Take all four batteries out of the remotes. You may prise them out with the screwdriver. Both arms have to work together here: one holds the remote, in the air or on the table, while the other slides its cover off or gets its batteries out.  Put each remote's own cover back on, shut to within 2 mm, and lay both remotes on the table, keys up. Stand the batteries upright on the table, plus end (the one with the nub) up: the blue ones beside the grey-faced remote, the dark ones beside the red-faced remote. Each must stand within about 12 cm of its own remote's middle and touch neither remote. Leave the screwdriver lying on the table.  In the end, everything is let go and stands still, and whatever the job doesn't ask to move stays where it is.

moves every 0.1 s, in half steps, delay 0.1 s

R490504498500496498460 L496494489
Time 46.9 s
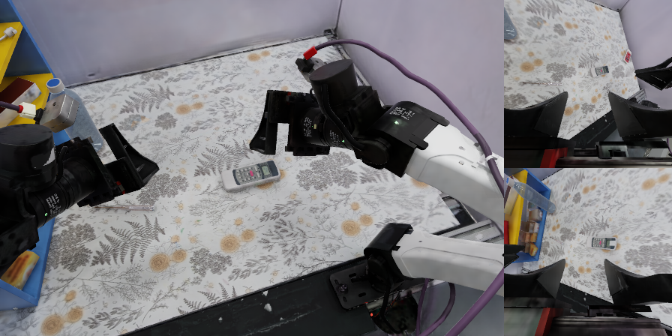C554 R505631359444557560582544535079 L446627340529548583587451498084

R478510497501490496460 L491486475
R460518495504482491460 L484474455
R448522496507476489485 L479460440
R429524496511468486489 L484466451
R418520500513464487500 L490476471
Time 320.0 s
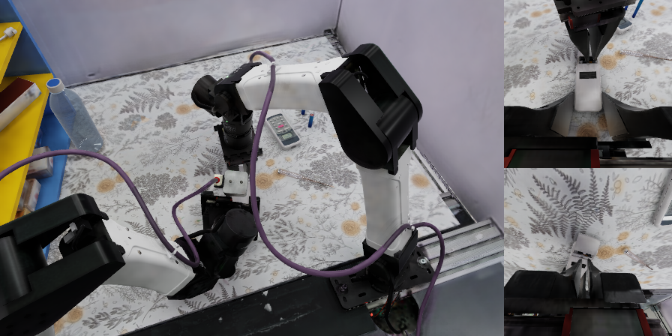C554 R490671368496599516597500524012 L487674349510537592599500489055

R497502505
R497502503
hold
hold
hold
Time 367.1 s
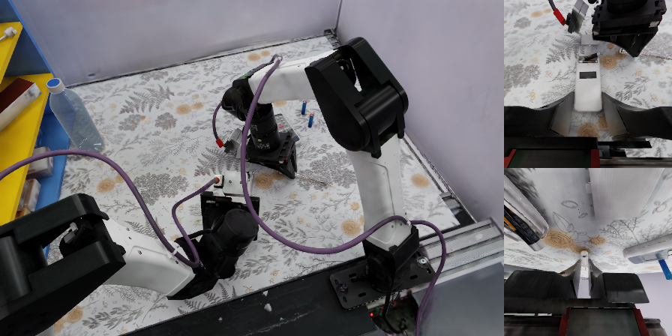C554 R518677372522597492533500594043 L487674349510537592599500489054

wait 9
R498492502
R498484502
R500470502
R500456502
R493438505
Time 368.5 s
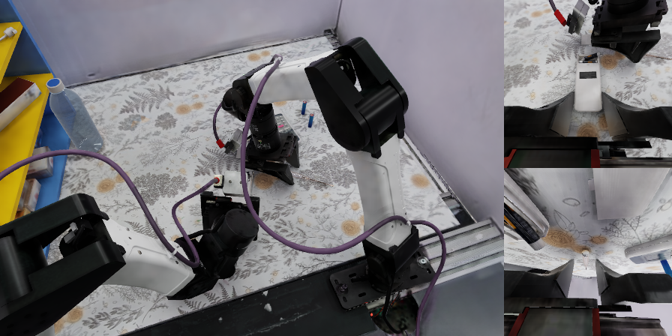C554 R519677371523597490533502594046 L487674349510537592599500489054

R484422509505500503500
R469422511511498517500
R461428508514494530500
R454444502515492540473
R451458501516490547473
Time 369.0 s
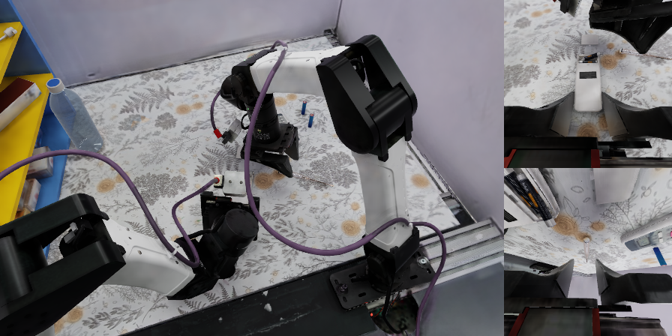C554 R515666371513599494533502594030 L487674349510537592599500489054

R445476500515486551480
R438486502517486553500
R433488507518484555500
R427484512522486558500
R422480517522484558500
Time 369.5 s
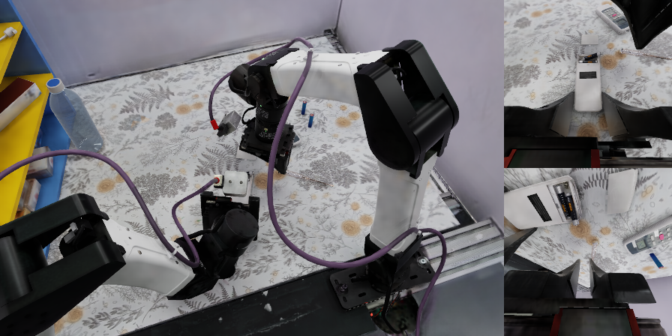C554 R510666368490599498528505596020 L487674349510537592599500489054

R420478519523486561500
R421478521522486558500
R430478519521488554500
R435474522520488548500
R445474524518490537500
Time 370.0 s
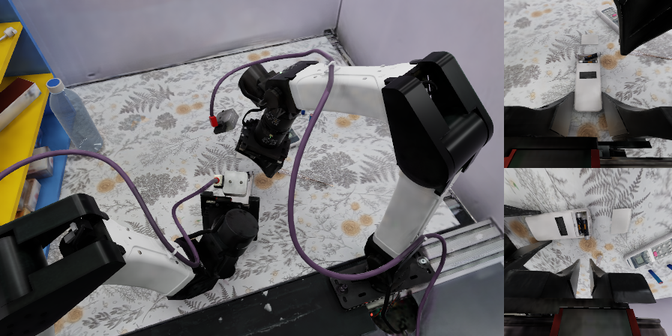C554 R502666367465594503522505597020 L487674349510537592599500489054

R448472523519490533500
R452474520517492533500
R453474516517492533500
R453472516517490535500
R455470518517492533500
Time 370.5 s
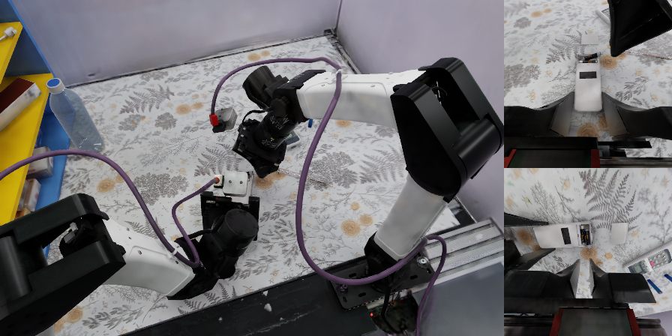C554 R498666367454589505519504598020 L487674349510537592599500489054

R461470520516492528500
R467470519514494522500
R471470520512496517500
R473474519511496515500
R475474519511496515500
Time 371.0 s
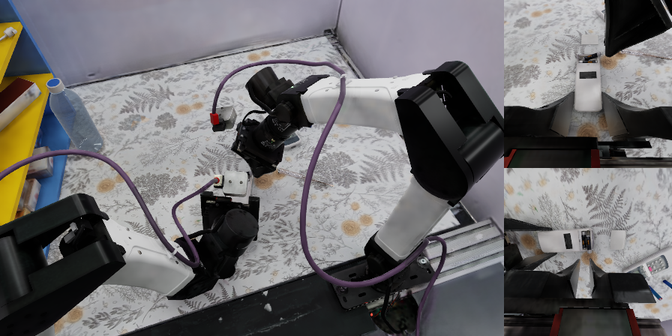C554 R496666367449586506518504598020 L487674349510537592599500489054

R476474517511496513500
R480476516511496513500
R485480513508498508500
R490488508505498505500
R495496503
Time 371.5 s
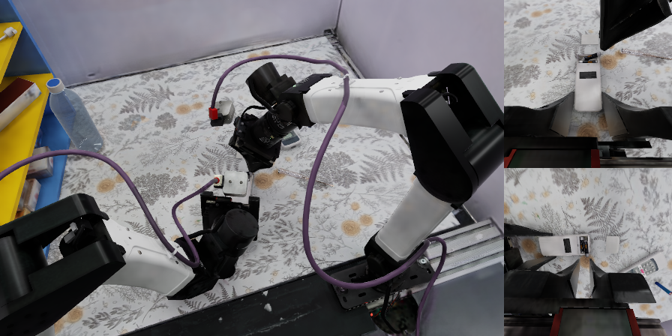C554 R493663369443582509516500599020 L487674349510537592599500489054

hold
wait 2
R500510502500490502500
R500522502501480504500
R500532502501482504500
R500540498500486502500
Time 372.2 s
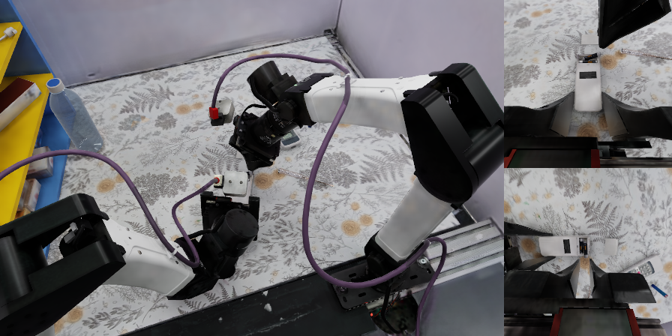C554 R493662370441580508511498599020 L487674349510537592599500489054

R504544493496492499500
R507540489495496497500
R506538491495498497500
R508540492495500497500
R509544490495500497500
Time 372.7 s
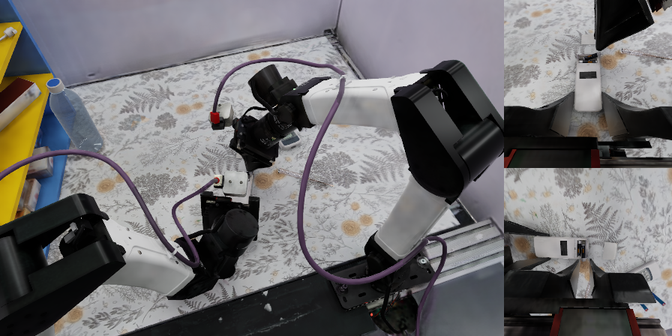C554 R492666371439579507507497600020 L487674349510537592599500489054

R511546488493500494500
R510540490493500494500
R509532490493500494500
R509528490495500497500
R511526488493500496500
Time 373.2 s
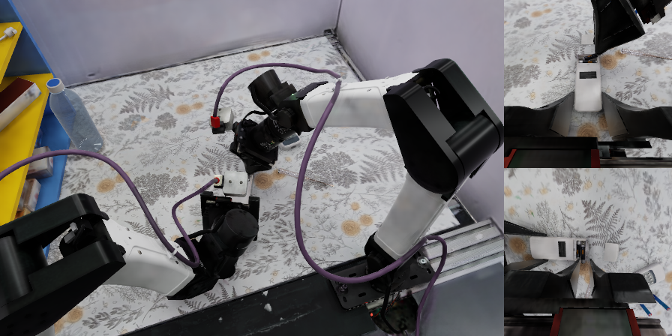C554 R492668371439579507507497600020 L487674349510537592599500489054

R511526488493500494500
R511526486493500494500
R511524488493500494500
R509518490495500497500
R503508497
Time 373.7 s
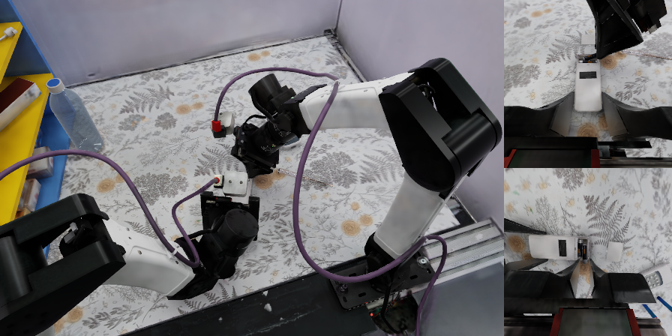C554 R493671369441581504507500600020 L487674349510537592599500489054

hold
hold
hold
R500498502500500500481
R500498502500500500481
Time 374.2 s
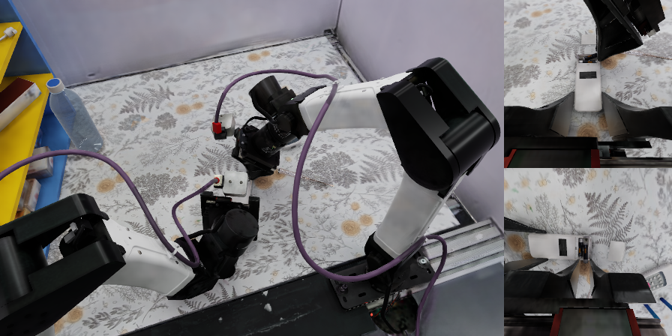C554 R493671369441581504507500600012 L487674349510537592599500489054

R500498502500500500489
R500498500500500500492
R500498500500500500492
R500498500500500500492
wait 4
R500490500
R500482500
R500468500
R500454500
R496436499
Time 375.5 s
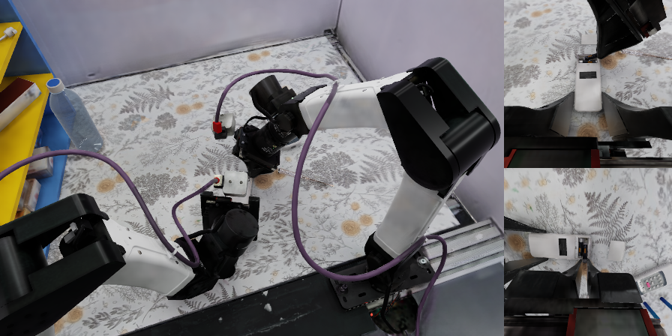C554 R494671369442581503507501600009 L487674349510537592599500489054

R492420498
R482416496510492494492
R475418492513482487492
R472432487520474476492
R475446484522468468492
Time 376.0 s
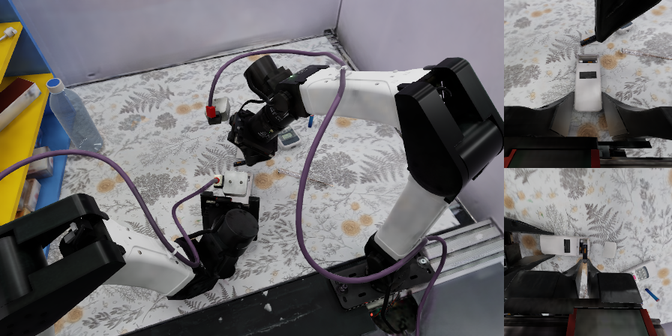C554 R489656369444583503499495600009 L487674349510537592599500489054

R481462485523468460492
R486474489522468456492
R488476489525468454492
R488472489527466455492
R488470491529466455492
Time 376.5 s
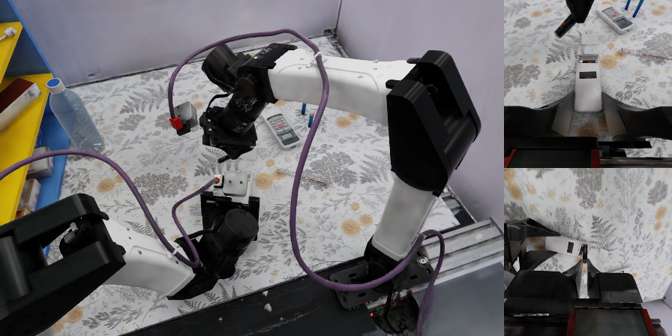C554 R482651366459591503477487596009 L487674349510537592599500489054

R487470493529466455492
R489476493529466455492
R491480494529466455492
R491488494529466455492
R489492495529466455492
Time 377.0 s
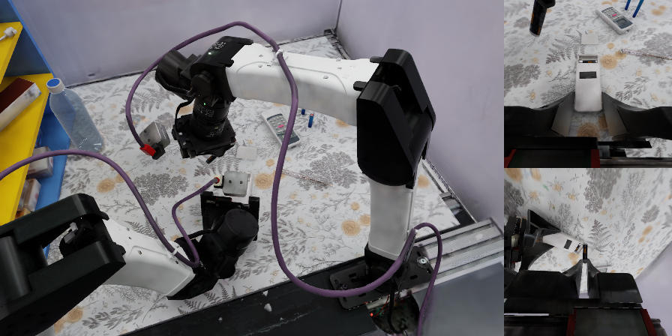C554 R475647364477597508453482586009 L487674349510537592599500489054

R486500497531466456492
R486504499531466456492
R486510499532464458492
R485512501532464458492
R483512502534464459492
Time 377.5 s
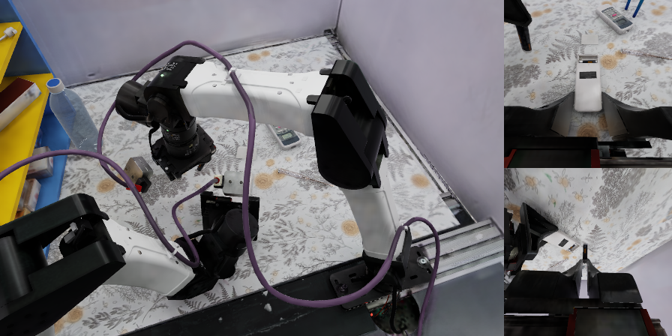C554 R469652361496598518431484571009 L487674349510537592599500489054

R479512503534462459492
R477510503534462459492
R479508503534462459492
R483506504536462459492
R487504505536460459492
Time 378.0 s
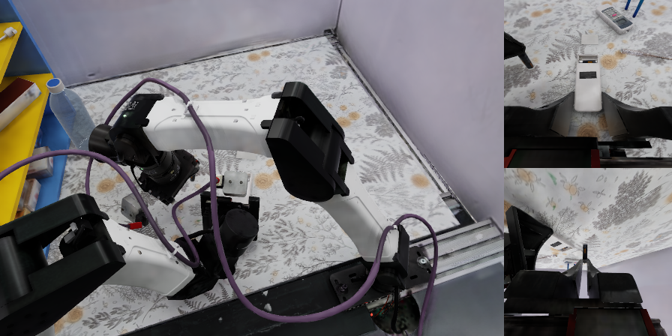C554 R463659359510595531415492552009 L487674349510537592599500489054

R490512508530468466492
R492518508526478475492
R491518510520486484492
R491516510519490490492
R494514509516492491492
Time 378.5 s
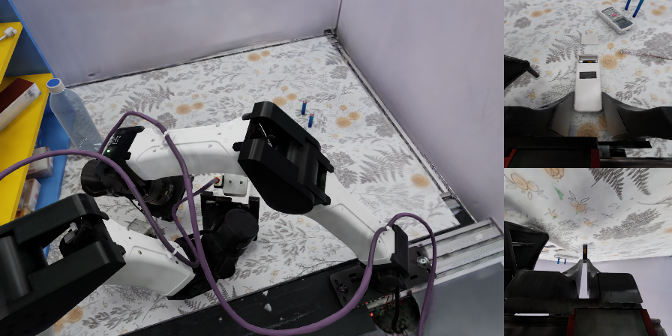C554 R460665358517590540408500540009 L487674349510537592599500489054

R496510507516492491492
R503510505514494491492
R505512505514494491492
R507510504512494491492
R507512504512494491492
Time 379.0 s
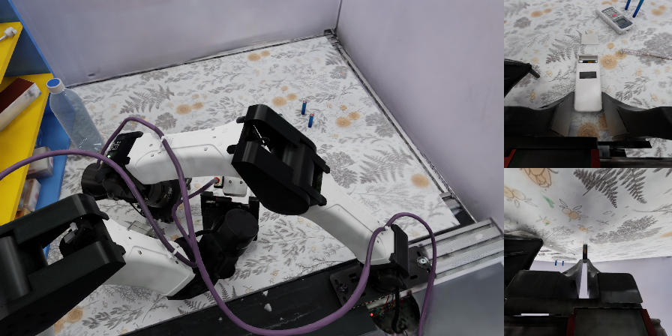C554 R459668359516590541408498539009 L487674349510537592599500489054

R507514504512496491492
R508514502512496491492
R510510502512496491492
R510504500512496491492
R510504500510496490492
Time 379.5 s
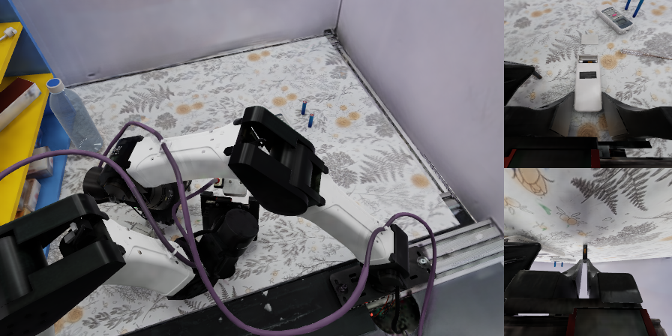C554 R459670360515589543407498538009 L487674349510537592599500489054

R511504498509496490492
R509504498508496492492
R509504498508496492492
R511504498508498492492
R508504500506498493492
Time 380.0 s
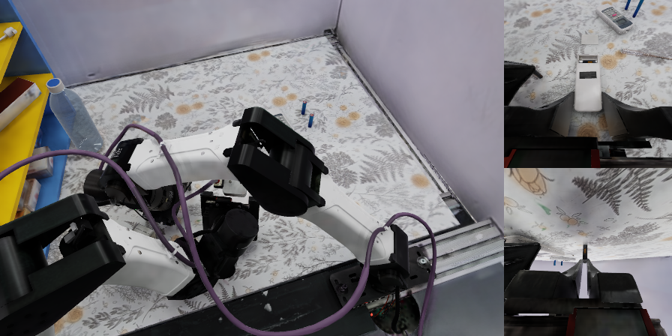C554 R459670360516588545407498537009 L487674349510537592599500489054

R506502499503500495492
R506502499
R504502499
R505502497
R505502497
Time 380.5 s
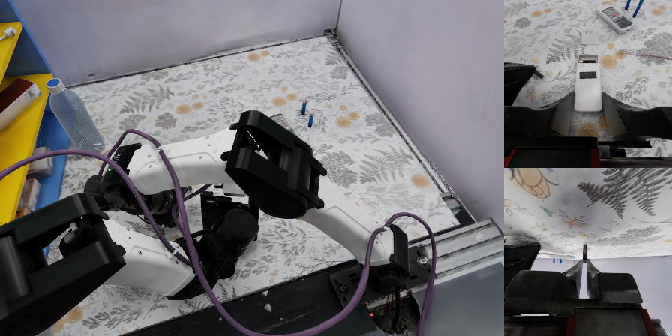C554 R460670360518586548407499536009 L487674349510537592599500489054

R505502497
R505502497
R503502497
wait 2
R500502498498500502530
R500502498498500502530
